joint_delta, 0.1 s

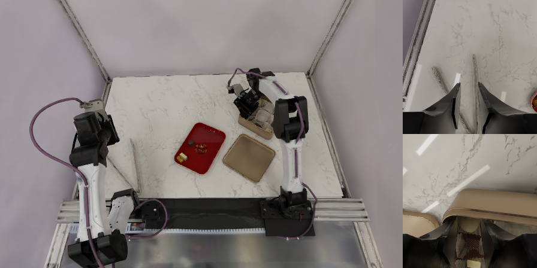R joints 10 133 111 -62 -20 -39, 434 -179 39, 3 37 -93, 78 -59 -21, 30. L joints 15 45 52 -43 -1 0, 237 365 234, 79 20 -58, 26 -97 0, 23. Camera -190 -5 945, 50 4 -86, 0 -100 -4

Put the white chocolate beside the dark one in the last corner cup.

R494497483515490492493 L500500500500500500501
